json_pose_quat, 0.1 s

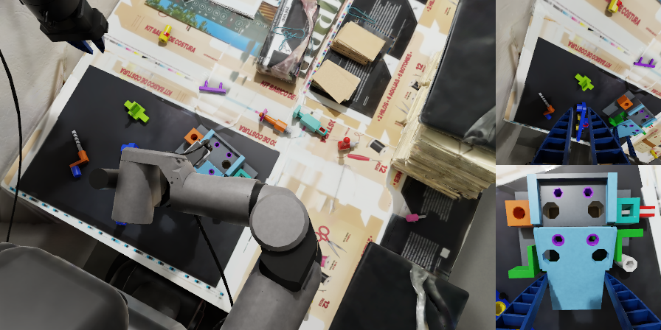R 303 25 69, 24 -7 -97, -27 -96 0, 77. L 456 307 228, -2 -8 -100, 50 -86 6, 20. Camera 229 -168 971, 19 10 -98, 44 -90 0
{"right": {"position": [0.303, 0.025, 0.069], "rotation": [0.019, 0.983, -0.134, 0.124], "gripper": 0.077}, "left": {"position": [0.456, 0.307, 0.228], "rotation": [0.038, 0.965, 0.258, -0.021], "gripper": 0.020}}

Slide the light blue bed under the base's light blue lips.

{"right": {"position": [0.303, 0.026, 0.069], "rotation": [0.015, 0.984, -0.133, 0.116], "gripper": 0.063}}
